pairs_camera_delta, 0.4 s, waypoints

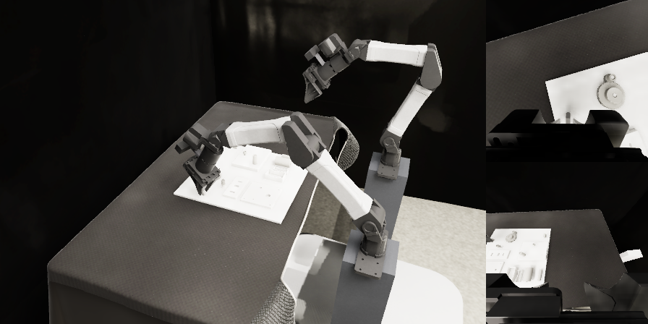R 256 -248 1517, -68 43 60, 40 -48 78, 74. L -131 95 1327, -39 55 74, 64 -41 65, 27. Camera 819, 0 -85 -53

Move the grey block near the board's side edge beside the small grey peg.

R: position x=+0 y=+0 z=+0 rotation rx=+0.0 ry=+0.0 rz=-0.1 | L: position x=-2 y=-3 z=+1 rotation rx=+0.5 ry=-0.4 rz=+0.3 grip=+1
